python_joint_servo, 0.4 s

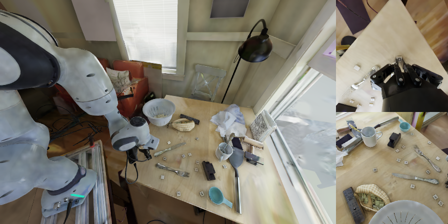R joints 1 20 -3 -159 -1 177 0, 357 -6 15, -1 0 -100, -2 100 0, 17. Camera 330 -358 709, 35 64 -68, 87 -49 -2
arm.servo_j([0.022, 0.344, -0.045, -2.774, -0.013, 3.094, 0.001])
arm.gripper.move(0.017)

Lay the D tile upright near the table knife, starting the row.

arm.servo_j([0.005, 0.353, -0.032, -2.770, -0.002, 3.108, -0.002])
arm.gripper.move(0.000)
